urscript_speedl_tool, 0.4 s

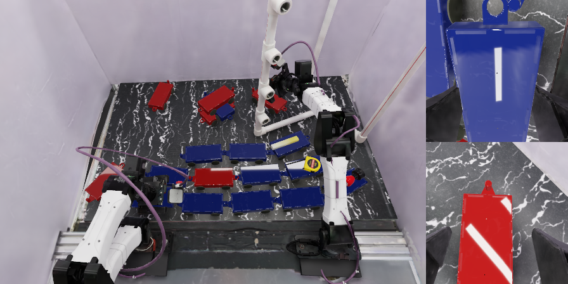R 205 847 804, -63 45 63, 68 -6 73, 91. L -246 876 327, 35 92 20, -2 22 -97, 71. Camera 939, -4 84 53, 100 5 0

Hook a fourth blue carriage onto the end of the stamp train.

speedl(in_tool([-0.055, -0.012, 0.027, 0.03, -0.06, 0.06]), a=5) # right
rq_move(0) # right
speedl(in_tool([-0.015, 0.038, 0.034, -0.36, -0.03, -0.12]), a=5) # left
rq_move(93) # left
